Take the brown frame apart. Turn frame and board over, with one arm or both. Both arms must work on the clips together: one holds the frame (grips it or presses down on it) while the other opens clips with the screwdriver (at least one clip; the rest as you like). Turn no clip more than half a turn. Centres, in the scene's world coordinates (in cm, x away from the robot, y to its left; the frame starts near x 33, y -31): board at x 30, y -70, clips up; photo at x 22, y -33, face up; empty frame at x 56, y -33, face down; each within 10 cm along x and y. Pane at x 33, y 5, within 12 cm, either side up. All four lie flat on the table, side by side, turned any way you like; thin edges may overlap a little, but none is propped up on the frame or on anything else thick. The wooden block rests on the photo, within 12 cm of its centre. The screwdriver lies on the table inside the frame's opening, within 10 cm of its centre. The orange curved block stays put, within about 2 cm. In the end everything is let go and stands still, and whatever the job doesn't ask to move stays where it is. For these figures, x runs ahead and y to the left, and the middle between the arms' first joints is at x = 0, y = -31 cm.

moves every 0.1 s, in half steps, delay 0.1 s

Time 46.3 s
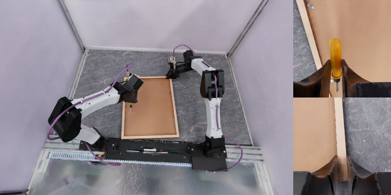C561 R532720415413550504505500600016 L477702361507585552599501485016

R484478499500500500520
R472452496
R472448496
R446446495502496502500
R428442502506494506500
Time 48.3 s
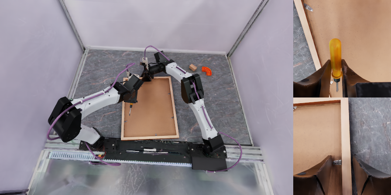C561 R487721411411545495499509600036 L477702361507585552599501485015

R477490523514502507500
R487502523514502505500
R493502520514500503500
R497502516512500501500
R501502514512500499500
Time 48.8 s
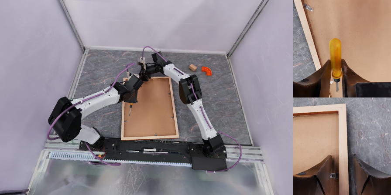C561 R483720412409541496499508600036 L477702361507585552599501485015

R501502512510500499500
R501502512510500499500 L494500508504500500490
R503502512510500497500 L489502517508502498490
R503502512510500497464 L487502525510502497490
R503502512510500497464 L484504529512502497490
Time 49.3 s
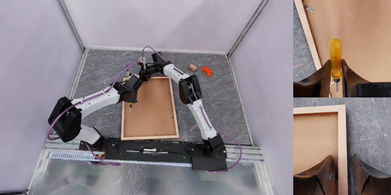C561 R482720412409541495498507600030 L476703362507585552599501485015

R503502512508502498477 L488498533514502495490
R504504508506502498487 L490498533516504495490
R509502515506504498486 L490496533516504495490
R515502523506508498486 L490496533518504495490
R520500531506510498490 L492496535518506493490
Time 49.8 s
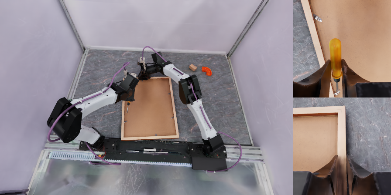C561 R482720412409541496498506600015 L473704366508582556599502484015

R524500537506514498490 L492496535518506493490
R529500544506516498490 L492494537518504493490
R529500546506518498490 L496492534516504493490
R529500546504518498490 L498490528516504495490
R533500548504520498490 L501490520512504495490
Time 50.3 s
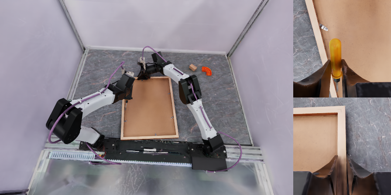C561 R482720413409540497498505600015 L470705371510578561598501483015

R535498552504520498490 L503492512510504495490
R539498554504522496490 L503492510508502496490
R539502550502520496490 L502492508506500496490
R539504548502520496490 L502492506506500496490
R539504546502520496490 L502494506506500496490
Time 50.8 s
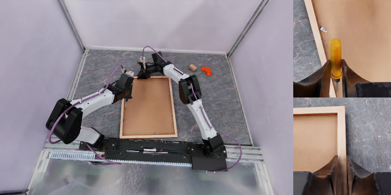C561 R482720415408540499500504600015 L470705372511577563598501481015

R539504544502518496490 L502494506
R539504542502518496490 L500496504
R539504542502518496490 L502498502
R539504542502518496490
R536506538502516496490
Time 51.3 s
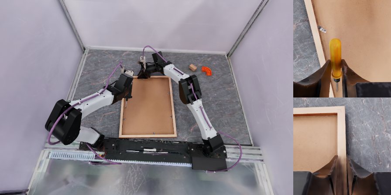C561 R482720416408540501502503600015 L470704373512575565598500481015

R530506526500512496490
R517506513500508496490
R506506502
R500506496
R500506494
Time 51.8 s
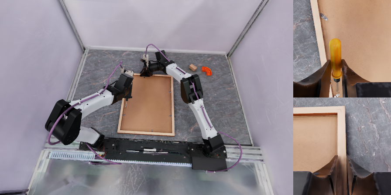C561 R487720421409540507508503600015 L470704373512575565598500481015

R500506494
R500506494 L494512498
R500506494 L490524499498498500490
R500506494 L486534497
R500506494 L486536501500496500490
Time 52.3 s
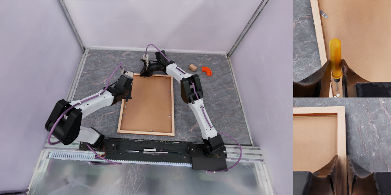C561 R487720421409540507508503600015 L470706372512575565598500482015

R500506494 L488532499
R500506494 L488528495
R500506494 L489522489
R500506494 L489516485
R500506494 L493512480
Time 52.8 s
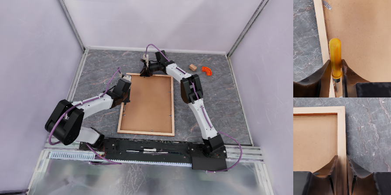C561 R487720421409540507509503600015 L467711370512575565598500483016

R500506494 L493516476
R500506494 L490520475
R500506494 L490524471492498504490
R500506494 L490526467492498506490
R500506494 L490528465490498507490
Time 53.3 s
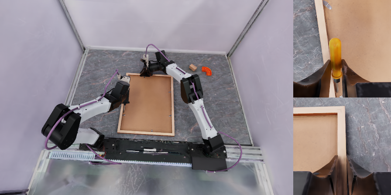C561 R487720421409540507509502600015 L467711369513572568598499482016

R500506494 L490526469490496507490
R500506494 L488524475490496505490
R500504494 L489522479490496505490
R500506494 L489522479490496505490
R500506494 L489522481490496505490
